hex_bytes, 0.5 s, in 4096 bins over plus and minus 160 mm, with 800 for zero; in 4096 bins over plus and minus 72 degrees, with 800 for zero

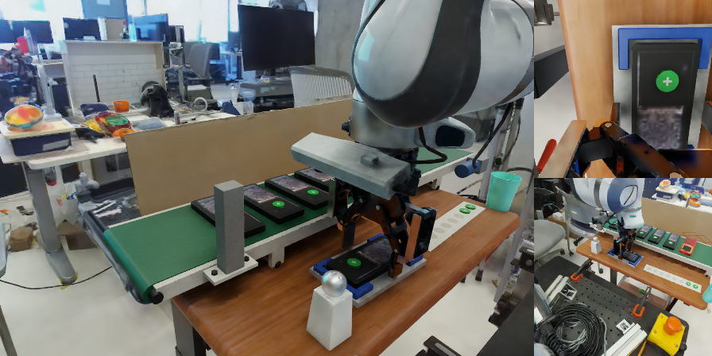R 146 278 406, 1 100 1, -60 -1 80, 76. Camera 295, 1 37 93, 100 -2 0

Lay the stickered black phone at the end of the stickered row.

7FD7FB804800800800235
